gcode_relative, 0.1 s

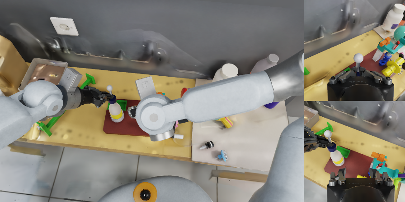R 450 -52 233, 50 5 -87, 9 -100 -1, 60. L 541 48 199, 32 -57 -76, -81 -58 9, 8. Camera 84 -4 991, 45 -10 -89, -23 -97 0

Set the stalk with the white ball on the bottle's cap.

T1 G91 G1 X0.0 Y0.0 Z0.0 A0.0 B0.0 C0.0 S60.6
T2 G91 G1 X-1.3 Y0.4 Z-1.3 A0.0 B0.0 C0.0 S0.0
